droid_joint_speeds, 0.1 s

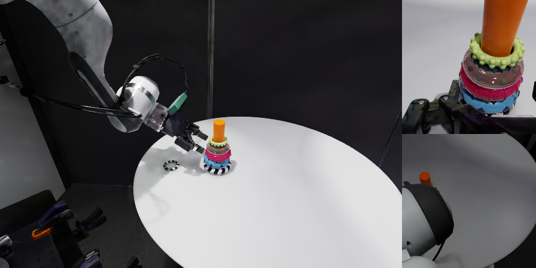R joints 15 32 -5 -117 -93 131 -35, 656 -34 95, 52 -70 -50, -80 -60 0, 88. Camera 185 -493 500, 61 63 -48, 71 -70 -1

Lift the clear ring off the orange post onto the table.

[-0.07, 0.05, -0.05, 0.08, -0.07, 0.09, -0.02, 0.00]
